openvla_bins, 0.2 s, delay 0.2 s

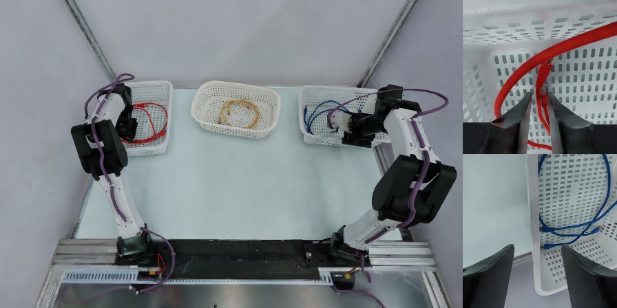R 430 -67 858, -20 13 97, 9 -98 15, 57. L -411 -63 996, -40 47 79, 1 -86 52, 19. Camera 854, -2 -51 -86

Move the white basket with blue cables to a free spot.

128 128 128 128 128 128 169 127 115 108 129 128 128 58
